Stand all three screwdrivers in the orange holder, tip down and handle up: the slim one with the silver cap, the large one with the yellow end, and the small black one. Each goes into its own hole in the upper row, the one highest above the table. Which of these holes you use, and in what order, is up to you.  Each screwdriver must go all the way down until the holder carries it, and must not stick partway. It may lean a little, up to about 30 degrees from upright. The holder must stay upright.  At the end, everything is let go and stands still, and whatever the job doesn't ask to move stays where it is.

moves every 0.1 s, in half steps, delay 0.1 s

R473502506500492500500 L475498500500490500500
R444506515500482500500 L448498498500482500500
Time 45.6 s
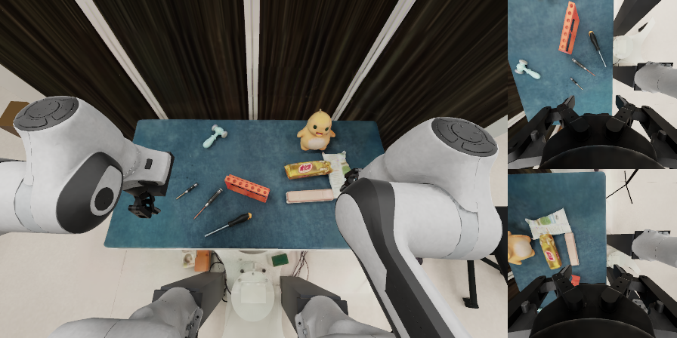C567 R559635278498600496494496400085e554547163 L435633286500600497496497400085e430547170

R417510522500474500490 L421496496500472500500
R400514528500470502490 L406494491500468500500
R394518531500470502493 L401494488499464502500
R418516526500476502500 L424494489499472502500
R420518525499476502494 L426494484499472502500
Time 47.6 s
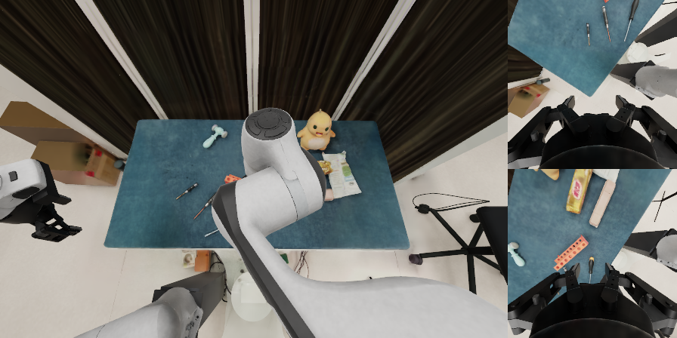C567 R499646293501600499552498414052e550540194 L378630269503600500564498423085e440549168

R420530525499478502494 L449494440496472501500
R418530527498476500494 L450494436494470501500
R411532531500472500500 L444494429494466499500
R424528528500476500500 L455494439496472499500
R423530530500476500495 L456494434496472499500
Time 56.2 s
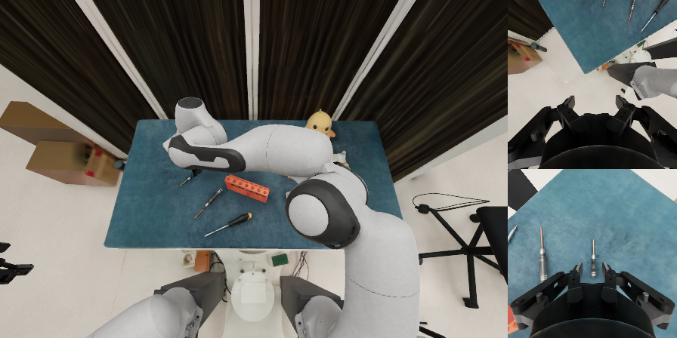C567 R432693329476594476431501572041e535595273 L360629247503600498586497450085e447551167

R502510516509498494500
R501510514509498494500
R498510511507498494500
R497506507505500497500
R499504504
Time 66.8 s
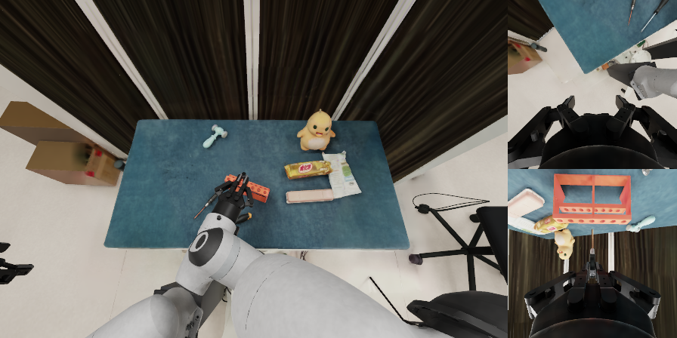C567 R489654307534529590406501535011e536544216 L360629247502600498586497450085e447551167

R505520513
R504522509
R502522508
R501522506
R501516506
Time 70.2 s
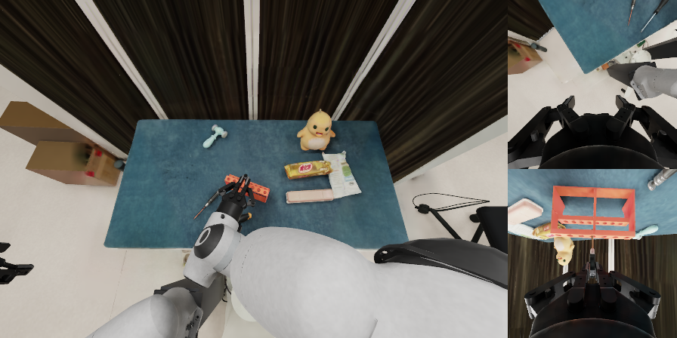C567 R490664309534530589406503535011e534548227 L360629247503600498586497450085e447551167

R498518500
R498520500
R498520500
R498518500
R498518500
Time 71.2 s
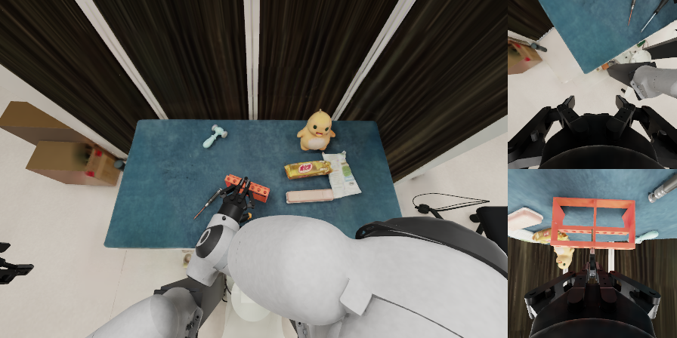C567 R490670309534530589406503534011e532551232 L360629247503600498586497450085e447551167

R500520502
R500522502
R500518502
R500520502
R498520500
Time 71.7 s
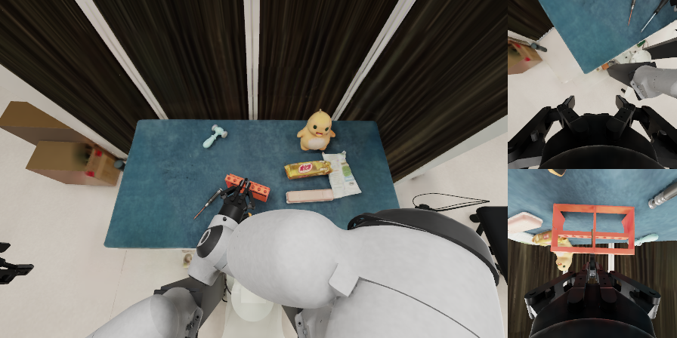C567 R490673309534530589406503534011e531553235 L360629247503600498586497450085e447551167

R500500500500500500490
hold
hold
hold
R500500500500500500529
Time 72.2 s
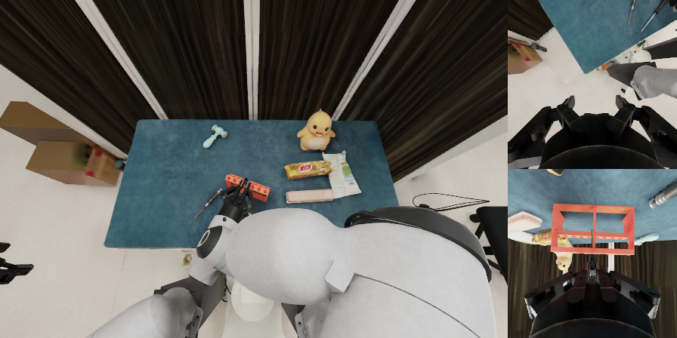C567 R490673309534529589406503535012e530553235 L360629247503600498586497450085e447551167

R500500500500500500529
R500500500500500500528
R500500500500500500519
R500500500500500500510
hold
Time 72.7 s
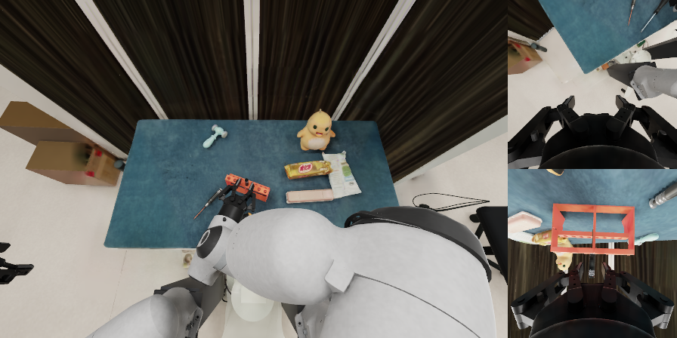C567 R490673309534529589406503535040e531553234 L360629247503600498586497450085e447551167

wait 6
R493494481491500504500
R486490460481500507500
R482488451468504512500
R484482448460508515500
R485484460457512518500
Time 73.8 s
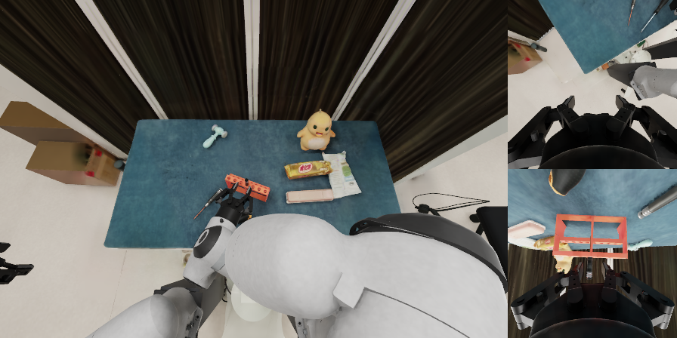C567 R486674304533542584406504535040e532551231 L360629247503600498586497450085e447551167

R485490473456512521500
R479502482454514521500
R472512486452514522500
R462520488452514524500
R455526490450514524500
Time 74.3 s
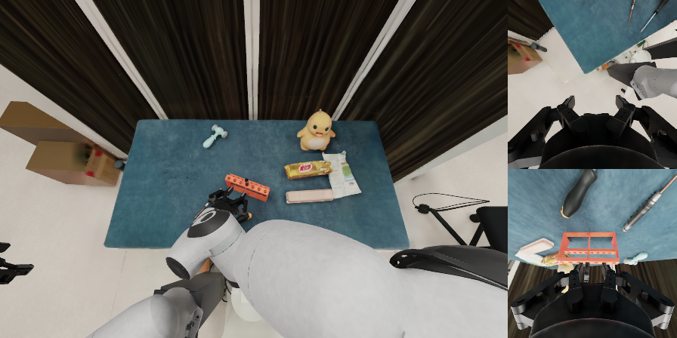C567 R481675301531571564409503541040e536547226 L360629247503600498586497450085e447551167

R449532493451514526500
R441540495451514526500
R437548496449514528500
R434552497449514528500
R432554498450514530500
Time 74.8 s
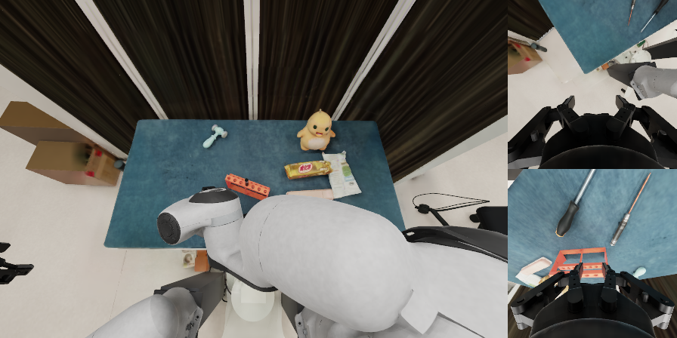C567 R473679301524588542412502547040e538550232 L360629247503600498586497450085e447551167

R430554498450514530500
R430552498448514533500
R430550500448514533500
R444538499461512526500
R448534498463512525500
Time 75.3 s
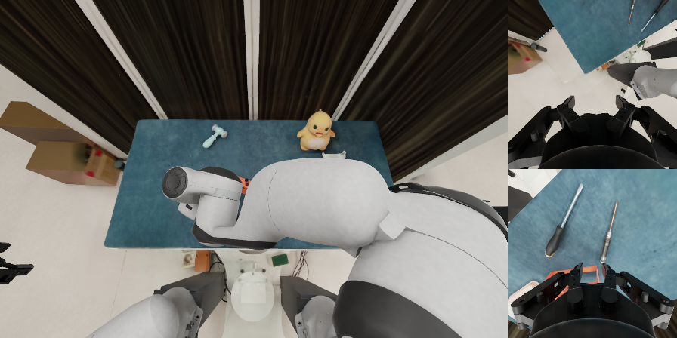C567 R464687302511598515415502553040e540557245 L360629247503600498586497450085e447551167

R452530495465510527500
R455524492469510524500
R459522493469510524500
R463520492469510524500
R465518492471510523500
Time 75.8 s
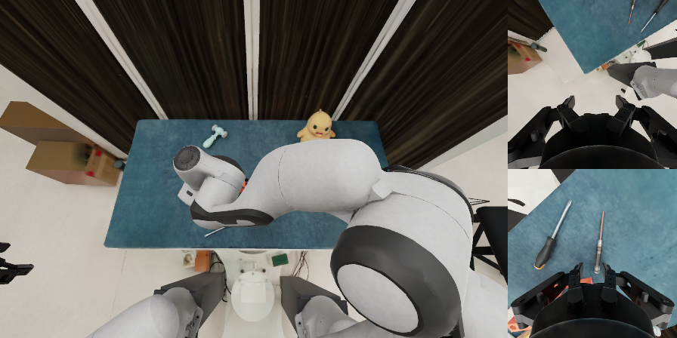C567 R458692303499600496418501558040e545565255 L360629247503600498586497450085e447551167

R468514493474508522500
R470514493471510525500
R471514490466510529500
R473512490468510528500
R478508493476508520500
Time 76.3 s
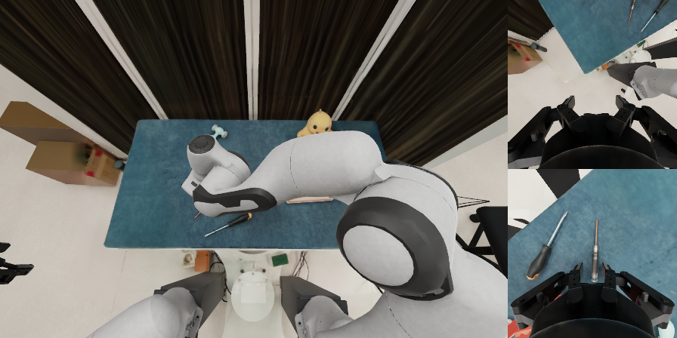C567 R456695303488598483421501561040e549570261 L360629247502600498586497450085e447551167

R480502492483506514500
R477496489488504511500
R478490487492502508500
R480488486493502506500
R485490487493502506500
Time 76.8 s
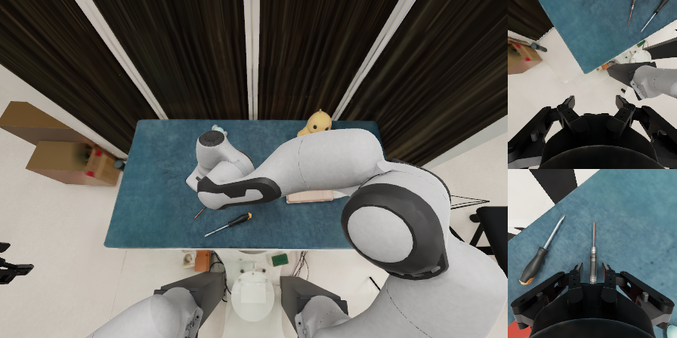C567 R455696303484596479422500562040e552574264 L360629247502600498586497450085e447551167

R490494492495502503500
R497498495
hold
hold
hold
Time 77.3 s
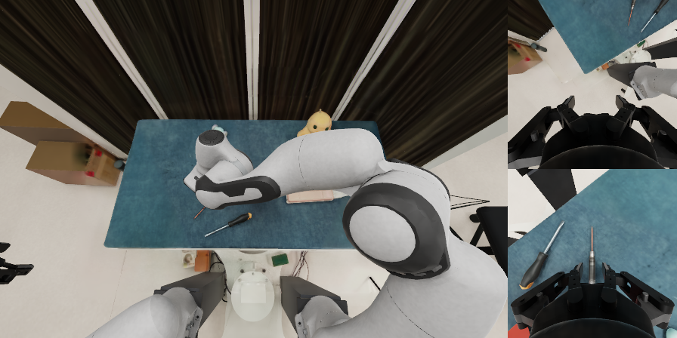C567 R454695302481596477422500563040e552574264 L360629247502600498586497450085e447551167

hold
hold
hold
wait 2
R504506501
R505512503
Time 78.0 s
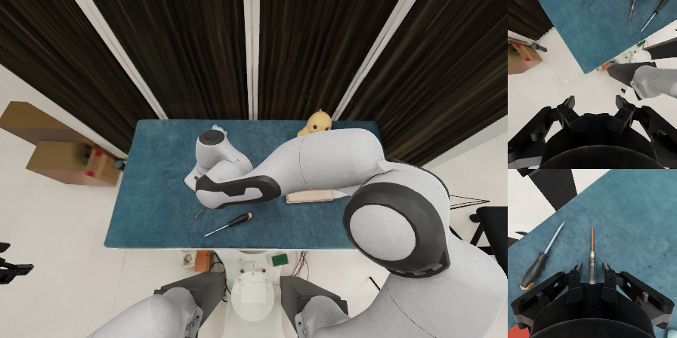C567 R454696301482595476422501563040e552575265 L360629247502600498586497450085e447551167

R505514503
R505518505
R506524507
R506524509
R506526509
R502528508
R500526508
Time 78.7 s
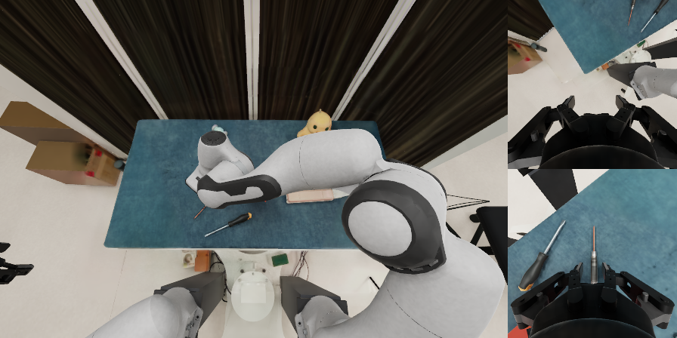C567 R455698301482595475423502563040e553576266 L360629247502600498586497450085e447551167

R498528509
R498530511
R497528513506500499500
R495530514506500501500
R495532514508500500500
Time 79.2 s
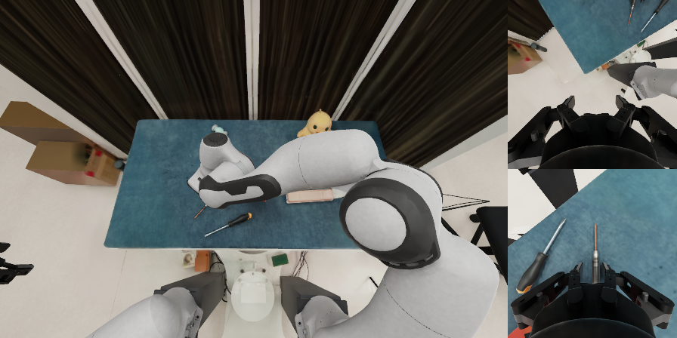C567 R455701300482595473423503564040e553578267 L360629247502600498586497450085e447551167

R495530514508500500500
R495532514508498500500
R493532514510498500500
R493530514510498500500
R493532514510498500500
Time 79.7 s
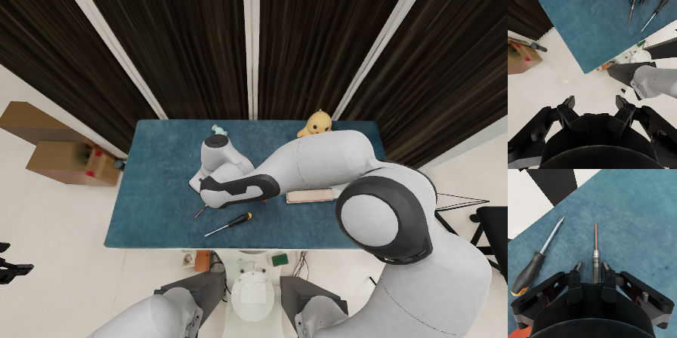C567 R455703300482594473423504563040e552579268 L360629247502600498586497450085e447551167

R500500500500500500500
hold
hold
hold
R498502500500500500460
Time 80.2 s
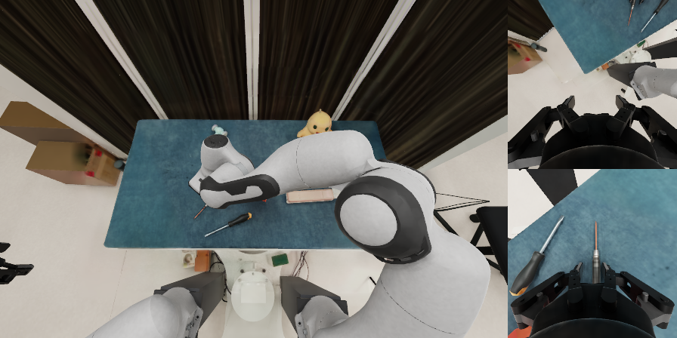C567 R455703300482594473423504563040e552579268 L360629247502600498586497450085e447551167

R498502500500500500460
R500502500500500500463
R501504498500500500473
R501504498500500500483
R501504498500500500485
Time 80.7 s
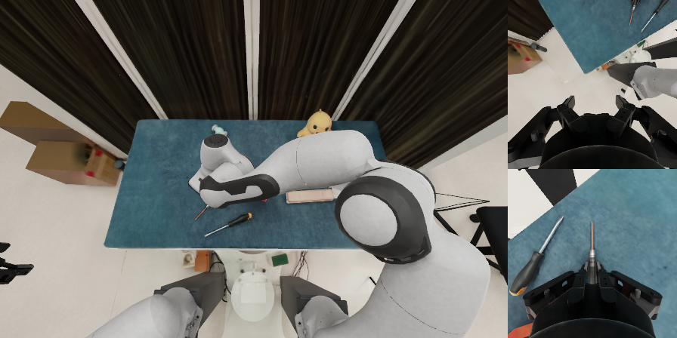C567 R455703301482594473423503563015e552578267 L360629247502600498586497450085e447551167

R501504498500500500485
R501504498500500500485
R501504498
R501504498
R501504498
R501504498
R501504498
R501504498
R501504498
R501504498
R501504498
R501504498
R501504498
R501504498
R500476492505500495490
R499448486510500491490
R506420480525500482490
R516392482536502471490
R536378487547502462490
R551372490553502457490
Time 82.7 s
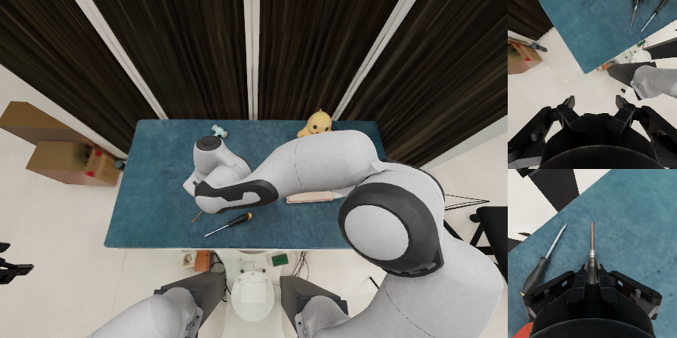C567 R454694297487597480423503563015e550571261 L360629247502600498586497450085e447551167

R568374494555502456490
R580378498555502456490
R593384501558502458490
R597388504558502458490
R602392505558502458490
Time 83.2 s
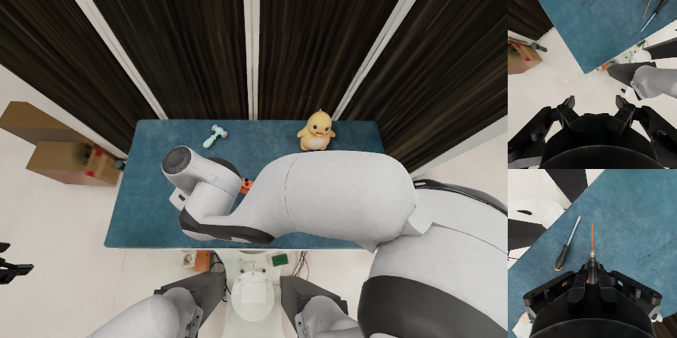C567 R464677295510599506423504563015e544553239 L360629247502600498586497450085e447551167

R604394506558504458490
R605398508558502460490
R605400508559502462490
R605406510559502462490
R603410511559502462490
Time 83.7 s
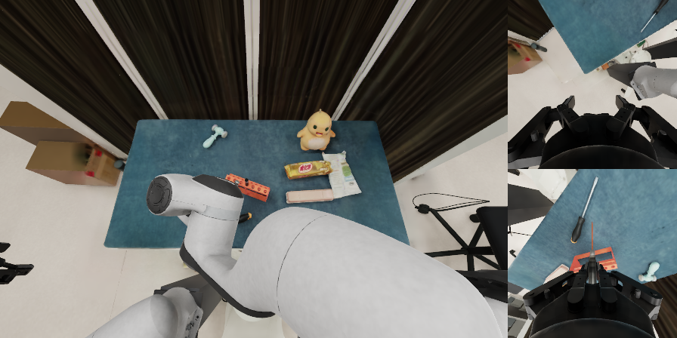C567 R482663296533588534424504564015e540543215 L360629247502600498586497450085e447551167

R599416512559500462490
R593422511557500462490
R565438507545500473490
R558444511544500475490
R553448514544500475490
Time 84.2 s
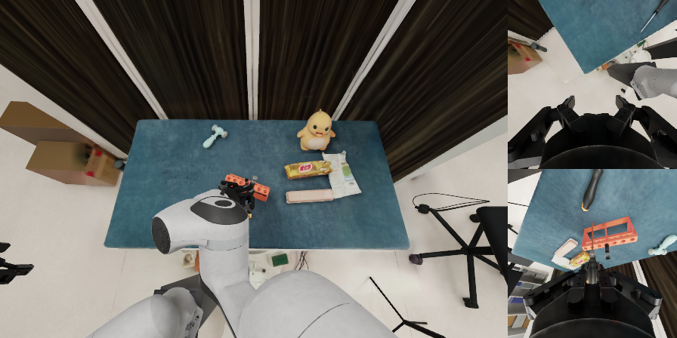C567 R496656297547572551424504565015e538542202 L360629247502600498586497450085e447551167

R542454515540498478490
R539462516540498478490
R535466518538498479490
R531468519537498481490
R523474517529500485490
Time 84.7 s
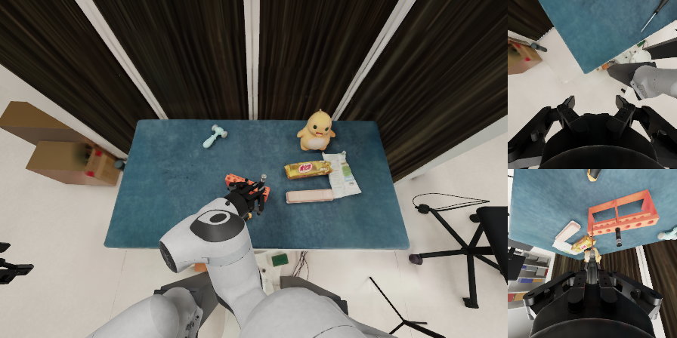C567 R504653299556554562424504565015e537542200 L360629247502600498586497450085e447551167

R514480517528500487490
R509484521528498487490
R507488521528498487490
R505492521526498490490
R503494520525498492490
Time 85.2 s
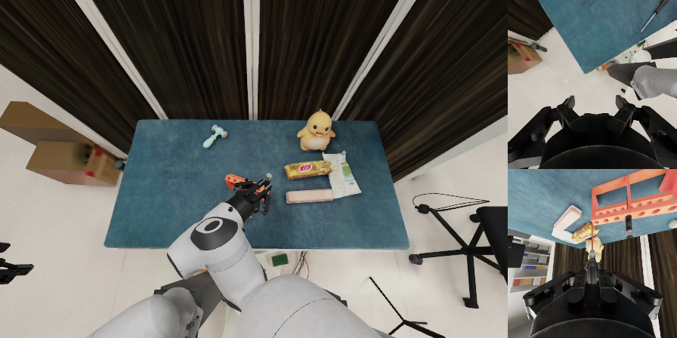C567 R509652300562539569425505565015e538542208 L360629247502600498586497450085e447551167

R496492517520498497490
R489490515515498501490
R487484513513498501490
R485476514513498501490
R483474516513496503490
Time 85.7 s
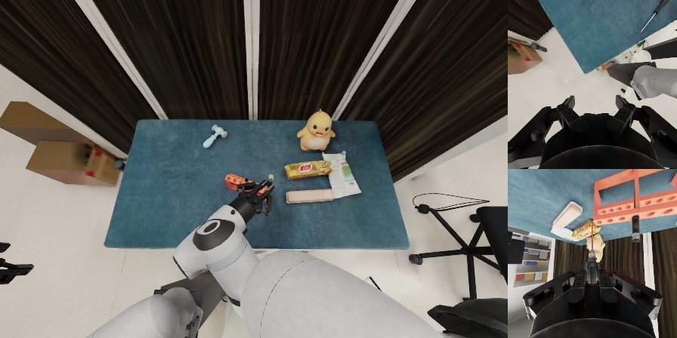C567 R510654301563536569425504566015e539543214 L360629247502600498586497450085e447551167

R483474516513496503490
R489478513511498502490
R494484508506500501490
R499492504
hold
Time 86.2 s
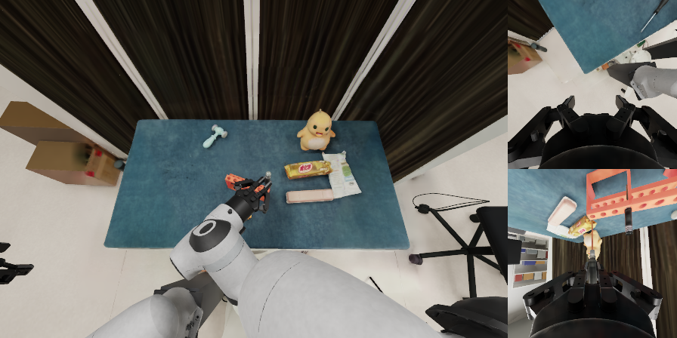C567 R507651303562533572424500565015e539543215 L360629247502600498586497450085e447551167

hold
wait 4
R500508500
R502512500
R502516501
R502522500
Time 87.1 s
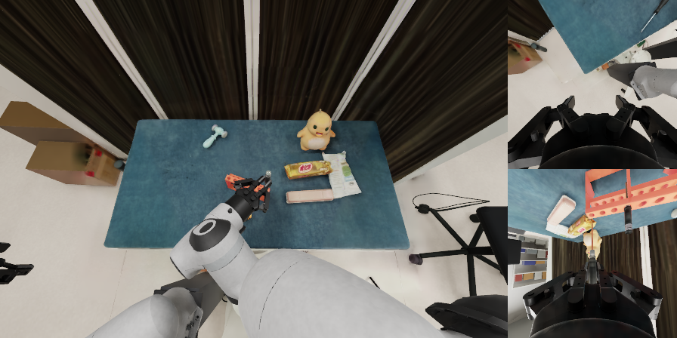C567 R508651303562533572424500565015e539543216 L360629247502600498586497450085e447551167

R502526500
R501526498
R500526498
R500526498
R500524498
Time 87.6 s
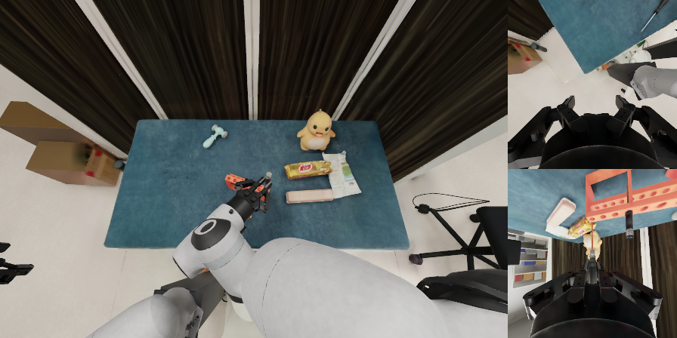C567 R508654303561533572424500565015e540544220 L360629247502600498586497450085e447551167

R498526499
R498528499
R498526499
R496526499
R496526499
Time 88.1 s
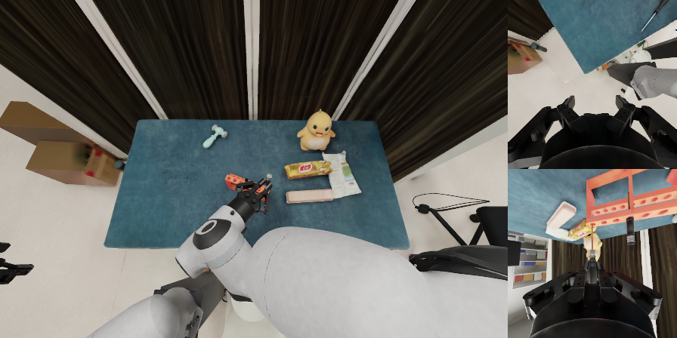C567 R509658303561533572424500565015e541546226 L360629247502600498586497450085e447551167

R496524501
R496524501
R496526501
R496524501
R496526499
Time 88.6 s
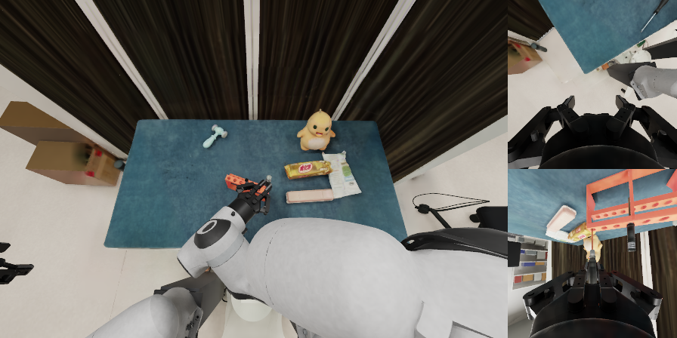C567 R509661303561533572424500565015e541547230 L360629247502600498586497450085e447551167

R496526499
R496524501
R496526501
R496528501
R496526501
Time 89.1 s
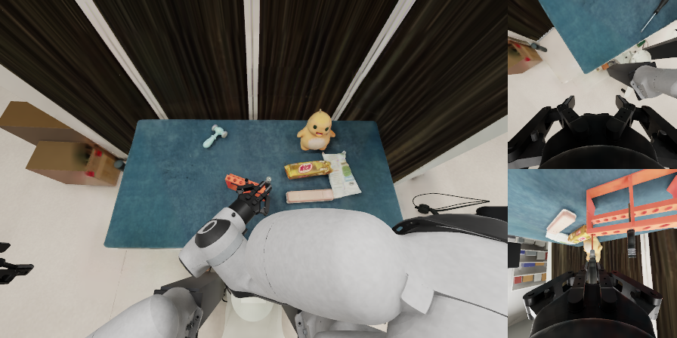C567 R509664303561533572424500565015e541549234 L360629247502600498586497450085e447551167

R496526499
R496528499
R496526501
R496526501
R498528500
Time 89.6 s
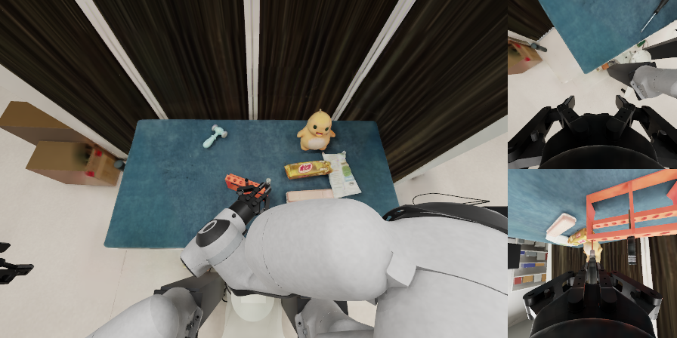C567 R508667303561533572424500565015e541551237 L360629247502600498586497450085e447551167

R498526500
R498526499
R496528499
R496526501
R496526501
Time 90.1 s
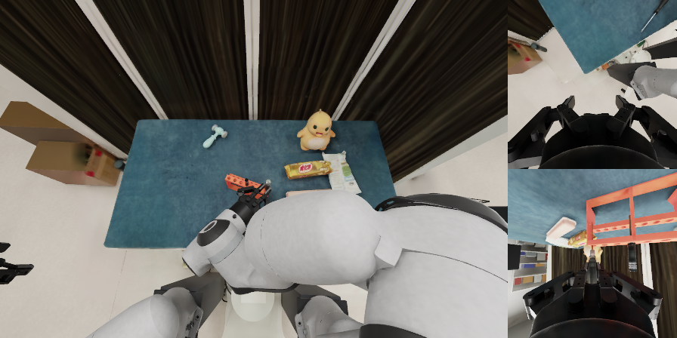C567 R508670303561533572424500565015e540553240 L360629247502600498586497450085e447551167

R498528500
R498526500
R498528499
R498528500
R498526500
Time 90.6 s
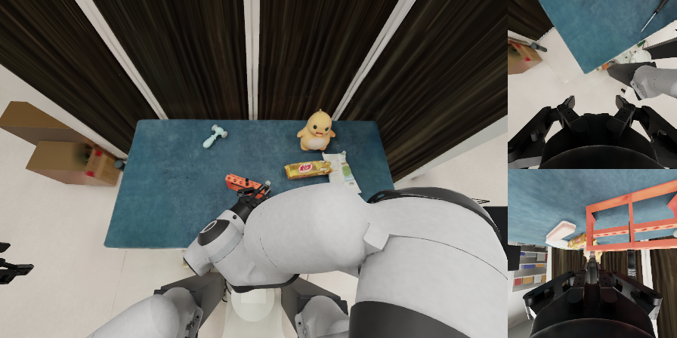C567 R508672303561534572424500565015e540555243 L360629247503600498586497450085e447551167

R498528500
R498528500
R498526499
R500528498
R500532498
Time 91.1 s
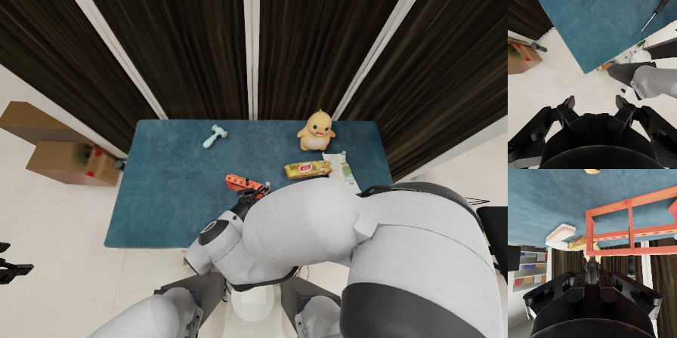C567 R508674303561533572424499565015e539557245 L360629247503600498586497450085e447551167

R500500500500500500490
hold
hold
hold
R500500500500500500525
R500502500500500500525
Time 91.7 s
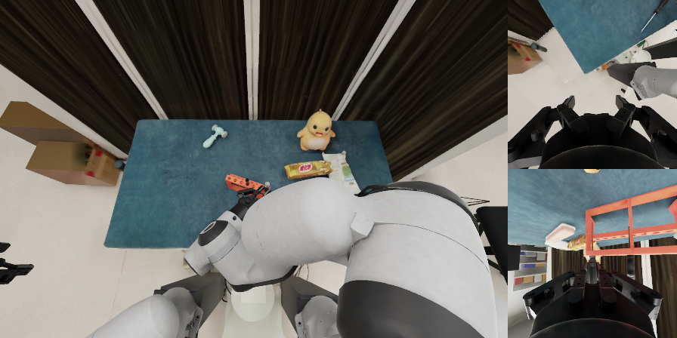C567 R508674303561532572424499565015e539557245 L360629247502600498586497450085e447551167

R501502498500500500525
R500502498498500500516
R499502496498500500507
R501502496
R503500495
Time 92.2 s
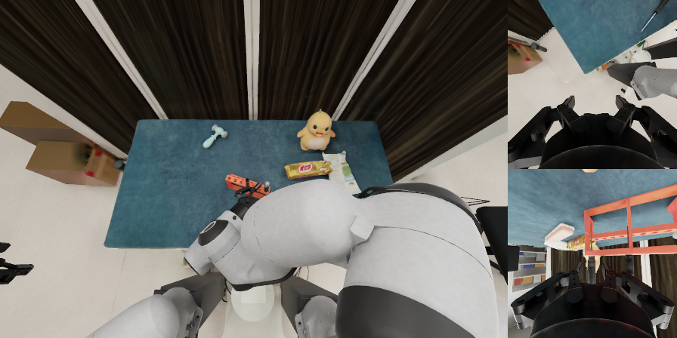C567 R508674303561532573423499564040e538557245 L360629247503600498586497450085e447551167

R505502495
R505502495
R503502497
hold
hold
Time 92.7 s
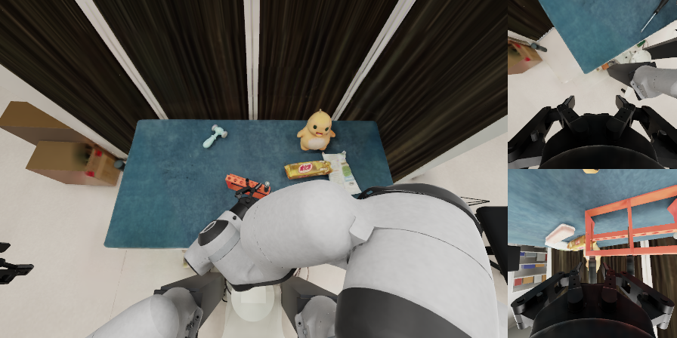C567 R508675303561533572424499565040e538555243 L360629247503600498586497450085e447551167

R487494480493500506500
R471488464484500512500
R463486457474502520500
R464480461467504526500
R475486471466508531500
R485492481464510531500
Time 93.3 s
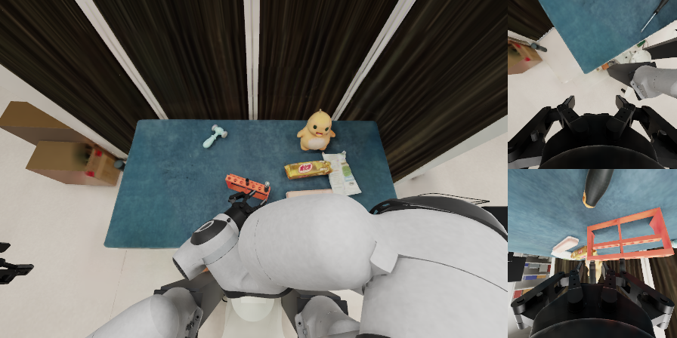C567 R500675295556556561427499569040e541550235 L360629247503600498586497450085e447551167

R486502483465512533500
R483510479463512533500
R478516476463512535500
R475520473463512535500
R473524473465512535506
